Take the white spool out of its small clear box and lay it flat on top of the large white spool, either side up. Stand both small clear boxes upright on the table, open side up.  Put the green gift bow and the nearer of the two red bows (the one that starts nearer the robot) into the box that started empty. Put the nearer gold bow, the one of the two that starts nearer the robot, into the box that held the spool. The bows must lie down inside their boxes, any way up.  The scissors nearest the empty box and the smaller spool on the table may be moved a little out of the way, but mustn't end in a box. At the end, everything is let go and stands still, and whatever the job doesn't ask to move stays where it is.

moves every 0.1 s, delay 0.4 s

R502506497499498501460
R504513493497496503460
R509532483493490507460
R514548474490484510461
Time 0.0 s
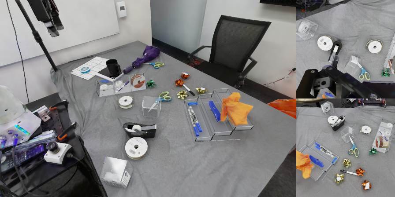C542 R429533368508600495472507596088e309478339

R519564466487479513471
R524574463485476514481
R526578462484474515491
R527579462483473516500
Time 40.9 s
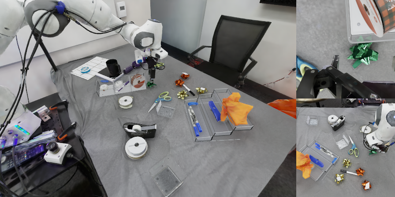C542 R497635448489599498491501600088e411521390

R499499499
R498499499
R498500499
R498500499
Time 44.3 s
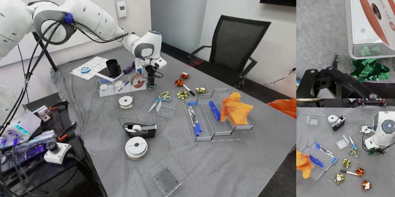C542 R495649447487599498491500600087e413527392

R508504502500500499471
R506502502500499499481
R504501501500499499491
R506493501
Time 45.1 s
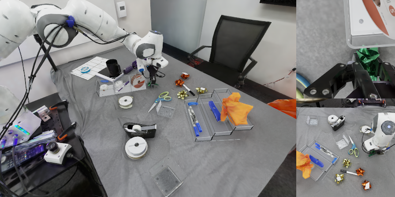C542 R499649448489599500491499600025e413530392

R499416496
R498426481499497502500
R498441466499495501500
R500463440499491500500
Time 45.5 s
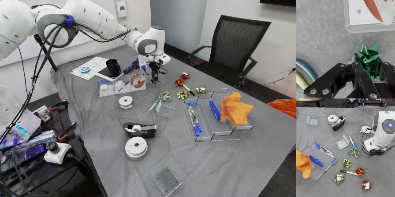C542 R503642449491600500490499600025e413529392

R501480418500489500500
R501491403500487499500
R502495398501486498500
R500498399501486497500
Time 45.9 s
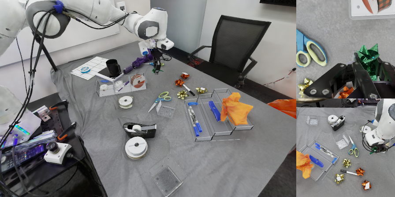C542 R507622446493600500487500599025e411521389

R498499403500486497500
R496500414500487497500
R495501423500488497500
R492500444500490497500
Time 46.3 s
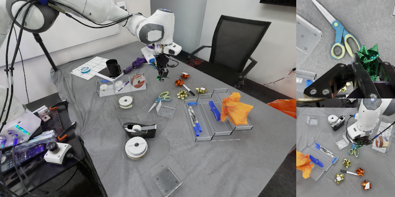C542 R514620420495600499475499597025e412513379

R490499461500492498500
R488496480499495499500
R487493493499497499500
R487492499
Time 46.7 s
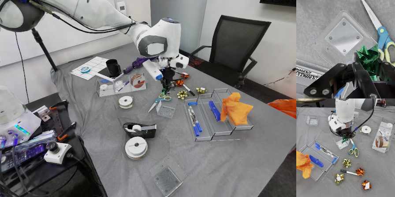C542 R518622396498600500465499594025e412509369

R487491499
R487492499
R487492499
R486494499
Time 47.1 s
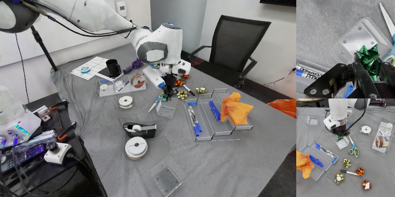C542 R519624386499600500460499592025e412508365

R486498499
R488503499
R492506498
R496506498
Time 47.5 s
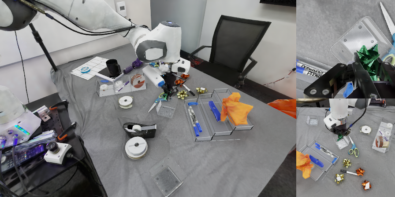C542 R519622386501600500459500591025e411507365

R500505499
R502502500
R504500501
R504500501
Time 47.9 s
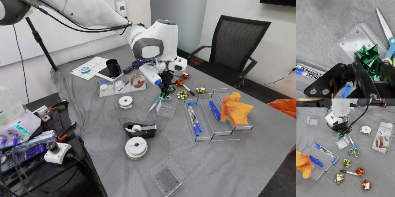C542 R515621386500600499458501591025e409504365

R504500501
R504500501
R504500501
R503500500
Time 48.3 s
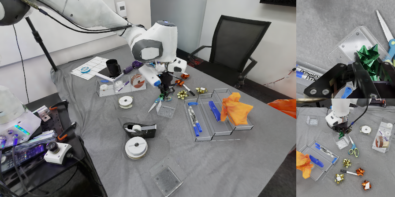C542 R515622386499600499459500591025e409504364

R503501500
R502502500
R502502500
R501502500
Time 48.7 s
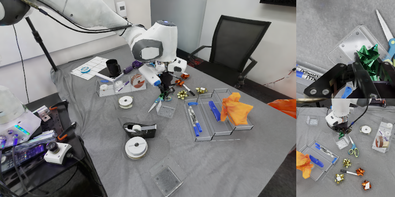C542 R515622386500600499459500591025e409504364

hold
hold
hold
hold
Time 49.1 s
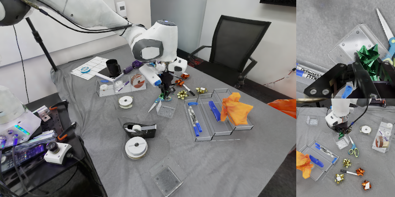C542 R516622386500600500459500591025e410504364

hold
hold
R499510499
R499521499
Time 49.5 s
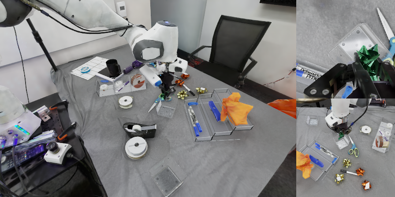C542 R516622386500600500459500591025e410505364

R500537499500501501500
R503550498
R506548498
R508542497500502498500
R508526498500502497540
R508511498500501497540
R507502499500501497538
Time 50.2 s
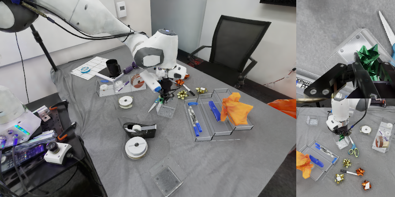C542 R514631386497600500459499591025e412509364

R506498499499501498528
R505498499499501498518
R503499499499500498509
R502500499
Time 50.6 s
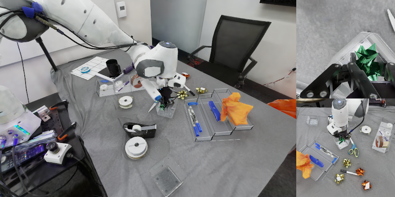C542 R515641386497600500460499592043e416514364

hold
hold
hold
R498501500
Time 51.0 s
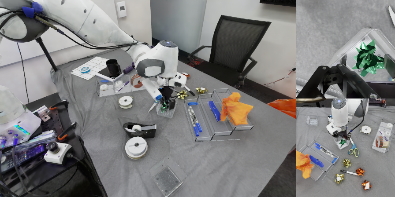C542 R516640385499600500461499592066e416514365

R498501500
R498501499
R498491499
R498481500
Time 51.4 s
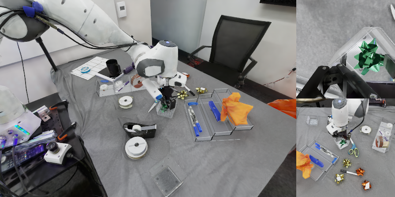C542 R517640385500600499461501592066e416514365

R498460500
R497440500
R496437506501501500500
R494442512502501500500
R498468532504501496522
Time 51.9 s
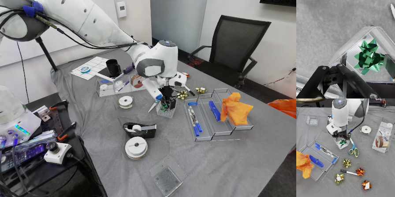C542 R517639385500600499461501592066e415513365

R502491549506502492522
R509511568508502487519
R516521579509503483509
R521525583510503481500
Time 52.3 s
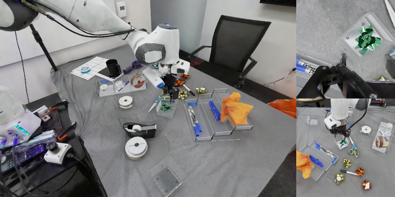C542 R521625386504600499461503592066e412508365

R526527583510503480500
R529526579509504479500
R533526577508504479500
R534522569507503480500
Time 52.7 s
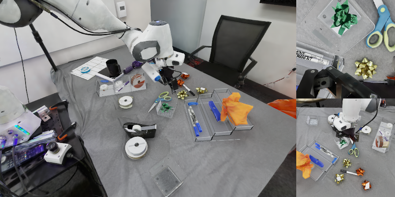C542 R524623403517598504463502593088e411507370

R535520563506503482500
R531515546505502486500
R527510532503502490500
R522505517502501494500
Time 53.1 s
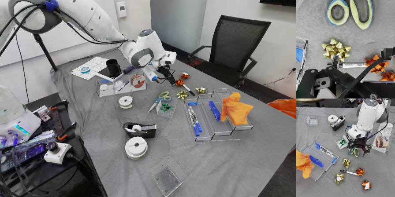C542 R530632431540591514466500594088e412517382

R518501506501501496500
R514499501
R511499499
R508500499
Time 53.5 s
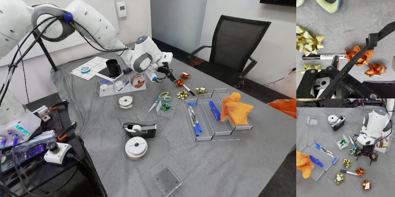C542 R535637446552584518468500595088e413528392

R507500500
R506501500
R504502500
R502502499
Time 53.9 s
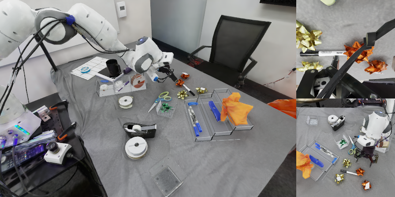C542 R537636447554582518468500595088e413531393

R501501499
hold
hold
R499500498
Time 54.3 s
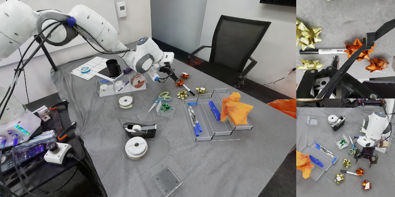C542 R539636447555582518468500595088e413532393

R498500498
R498500499
R498500500
R498499500
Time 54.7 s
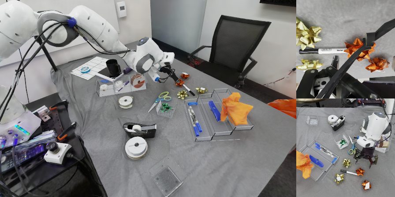C542 R540637447555582518468500595088e414533393

hold
R498499500
R498499500
R498499500
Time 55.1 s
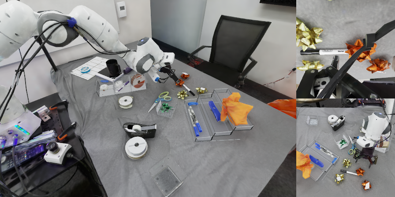C542 R539637447554582518469500595088e414533393

R498499500
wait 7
R505508501
R511514503
R521524506
R531532510500500497500
R535534511501499496500
R535533512501499495500
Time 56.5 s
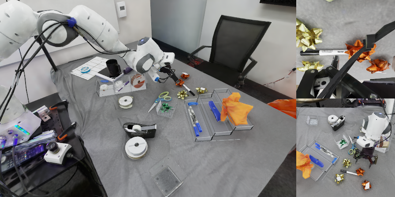C542 R539637447554583518469500595088e414534392

R528524511502499495500
R522515510502499495500
R515507509501498496460
R511503508501498497460
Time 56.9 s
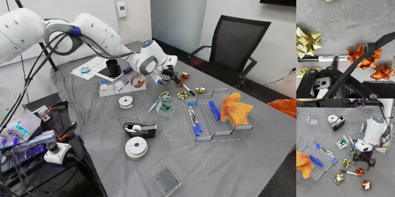C542 R543644447552584516470500595088e415542392

R508501508501498497460
R507502507501499498460
R506501506501499498460
R507498505501499498470
